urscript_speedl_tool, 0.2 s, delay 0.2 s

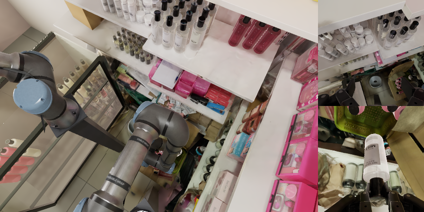R 143 1223 134, 68 72 -14, 20 1 98, 28. L -211 343 537, 35 89 29, 65 -1 -76, 88. Camera 645, 0 93 37, 100 0 0

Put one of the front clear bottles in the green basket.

speedl(in_tool([0.006, 0.000, 0.045, -0.03, 0.00, -0.04]), a=5) # right
rq_move(255) # right
speedl(in_tool([0.000, 0.000, 0.000, 0.00, 0.00, 0.00]), a=5) # left
rq_move(0) # left
